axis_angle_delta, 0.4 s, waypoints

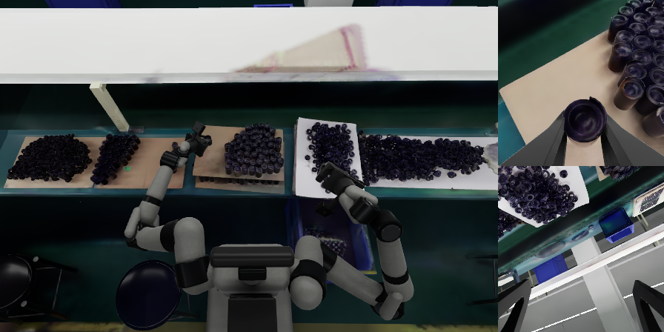R 275 -266 422, 79 -3 -61, 34 85 40, 89. L 587 179 153, 64 -56 -52, -66 -75 0, 27. Camera -117 17 1197, 48 -2 -88, -2 -100 1

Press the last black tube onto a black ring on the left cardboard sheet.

right position: 0.0 0.1 0.2; gripper: 8.9
left position: -3.8 -15.0 1.0; rotation: 0.33 0.03 -0.94 7.3; gripper: 0.0
